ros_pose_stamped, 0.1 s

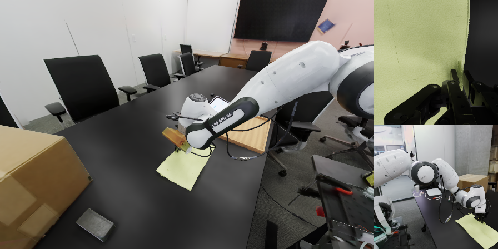R 803 12 38, 28 1 -96, 96 -1 28, 8. Camera 492 440 574, 42 -70 -57, -85 -53 2
pose: {position: {x: 0.8031, y: 0.0117, z: 0.0377}, orientation: {x: 0.703, y: 0.697, z: 0.104, w: 0.094}}
gripper: {position: 0.0075}

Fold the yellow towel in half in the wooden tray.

gripper: {position: 0.0473}
